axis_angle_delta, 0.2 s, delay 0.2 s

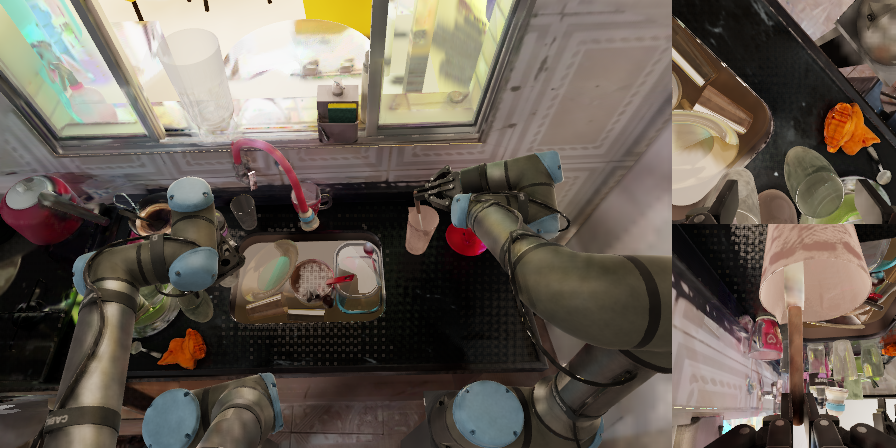R 515 -240 345, 15 85 -51, -98 18 0, 12. L 292 270 316, -12 12 -98, -70 70 17, 88. Camera -115 -31 1179, 55 1 -84, -2 -100 -2

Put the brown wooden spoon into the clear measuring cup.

right position: -1.2 -0.4 -4.6; rotation: 0.29 0.95 -0.11 0.2; gripper: 0.0
left position: 0.0 0.0 0.0
